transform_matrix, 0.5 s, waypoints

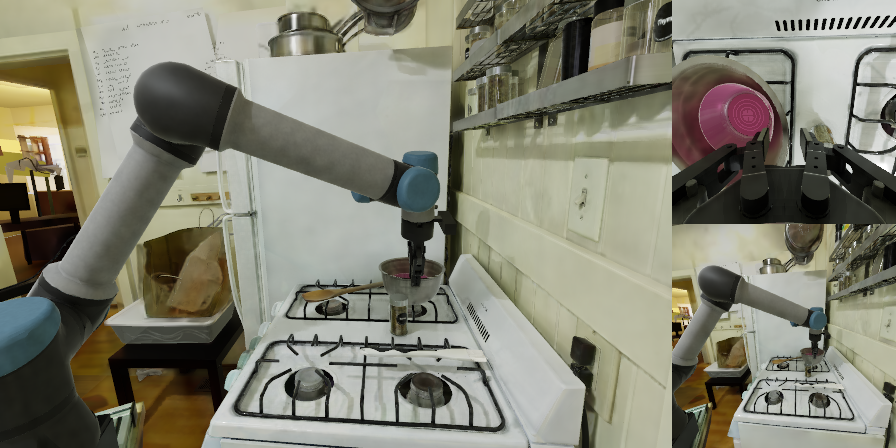R 702 238 125, 3 15 -99, -30 -94 -15, 35. Camera 372 -487 429, 18 96 -21, 98 -19 -4
matrix: 0.952 -0.304 0.032 0.702 -0.305 -0.940 0.151 0.238 -0.016 -0.154 -0.988 0.125; gripper: 0.035

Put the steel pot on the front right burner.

matrix: 0.952 -0.306 0.021 0.703 -0.306 -0.941 0.143 0.239 -0.024 -0.142 -0.990 0.114; gripper: 0.000
